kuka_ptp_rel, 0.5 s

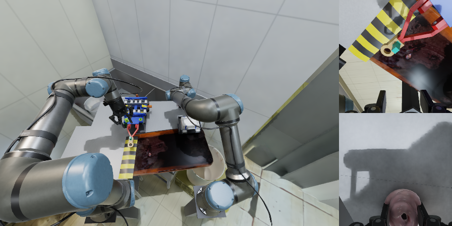R joints -73 -137 -71 -60 91 131, 766 -208 16, -1 0 -100, -92 40 0, 39. L joints -81 -86 -99 -110 78 -35, 370 170 290, -34 -27 -90, 72 -70 -6, 48. Camera -92 -51 951, 63 -4 -77, -4 -100 2

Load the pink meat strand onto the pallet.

R: PTP_REL {A1 0.21, A2 5.12, A3 -1.75, A4 -3.16, A5 -0.14, A6 2.16}
R: GRIP(0.2)
L: GRIP(48.2)
